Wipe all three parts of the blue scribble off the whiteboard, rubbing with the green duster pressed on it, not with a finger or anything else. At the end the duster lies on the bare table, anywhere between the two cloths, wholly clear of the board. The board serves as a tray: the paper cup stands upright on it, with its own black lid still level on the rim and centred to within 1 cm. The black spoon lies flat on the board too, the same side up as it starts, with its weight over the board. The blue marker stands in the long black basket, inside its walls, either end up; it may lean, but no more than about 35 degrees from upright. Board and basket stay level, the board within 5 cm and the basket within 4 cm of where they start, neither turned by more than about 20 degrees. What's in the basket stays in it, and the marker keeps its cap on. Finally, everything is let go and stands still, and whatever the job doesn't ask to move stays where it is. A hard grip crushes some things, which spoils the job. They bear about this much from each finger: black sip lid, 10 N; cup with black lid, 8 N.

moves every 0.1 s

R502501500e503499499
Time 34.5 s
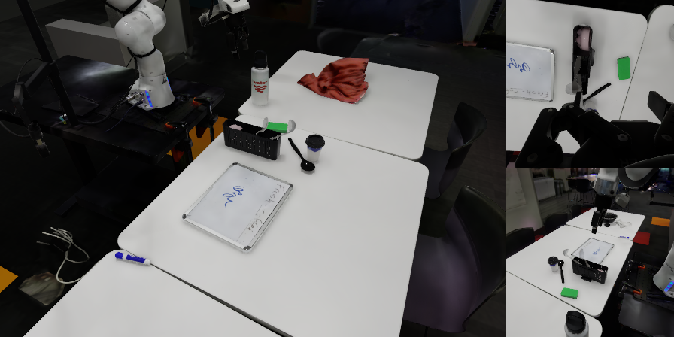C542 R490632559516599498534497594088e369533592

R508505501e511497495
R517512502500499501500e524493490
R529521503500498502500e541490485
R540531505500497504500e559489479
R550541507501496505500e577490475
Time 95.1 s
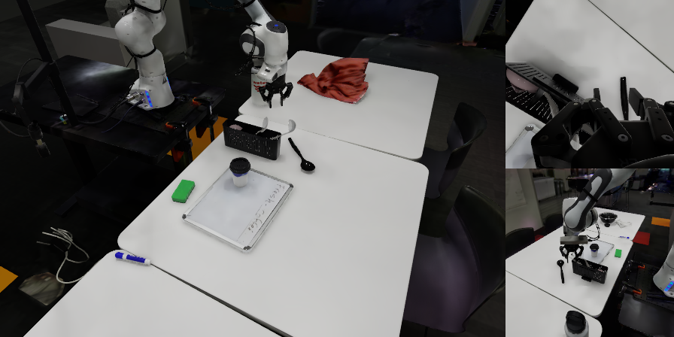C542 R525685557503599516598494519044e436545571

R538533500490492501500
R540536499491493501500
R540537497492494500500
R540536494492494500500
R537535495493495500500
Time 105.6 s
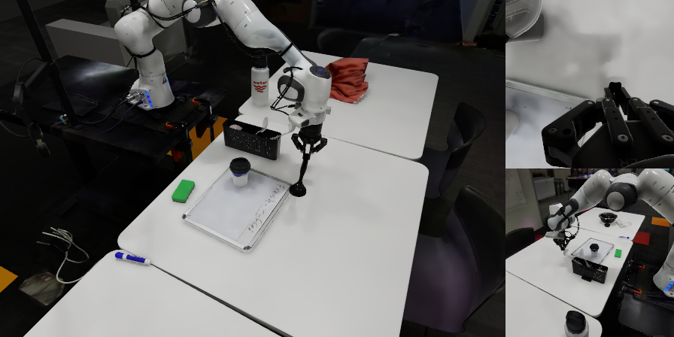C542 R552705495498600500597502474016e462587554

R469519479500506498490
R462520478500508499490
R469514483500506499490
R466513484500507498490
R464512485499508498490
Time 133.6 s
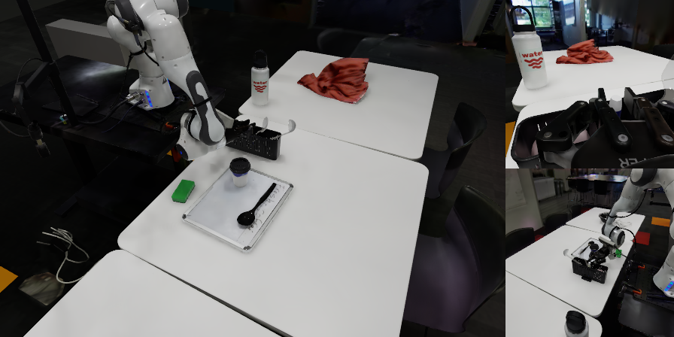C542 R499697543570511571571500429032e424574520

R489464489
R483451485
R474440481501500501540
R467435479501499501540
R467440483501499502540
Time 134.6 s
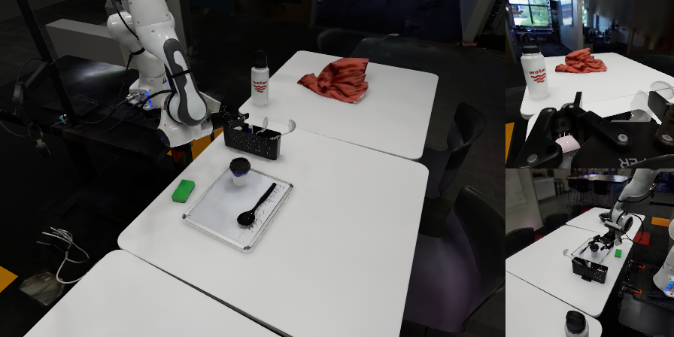C542 R491674531572511569570498428088e414557528

R493493508503498501500
R493493507503498501500
R494494505
R495495502
R497496500
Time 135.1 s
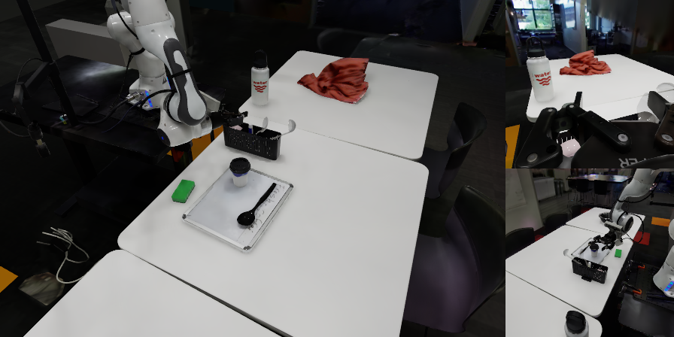C542 R489673533570510571571500429087e413557528

R498497499
hold
hold
hold
hold
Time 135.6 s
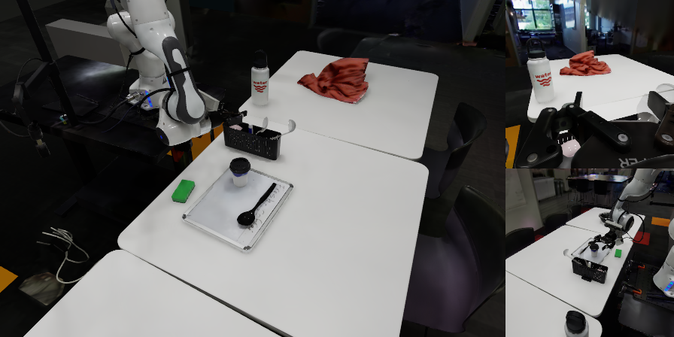C542 R489672533570510570571500429087e413556528

hold
hold
hold
hold
hold
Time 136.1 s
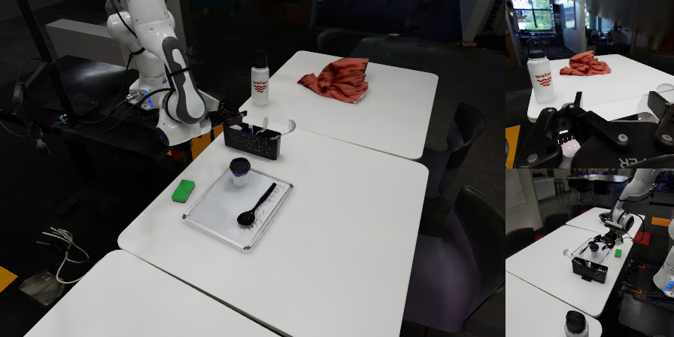C542 R489672533570510570571500429087e413556528

hold
hold
hold
hold
hold
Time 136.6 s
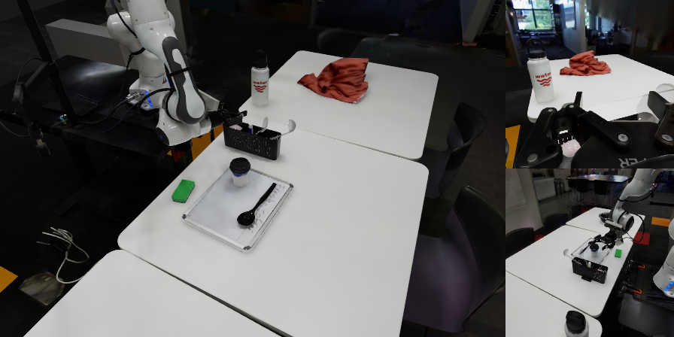C542 R489672533570510570571500429087e413556528

done
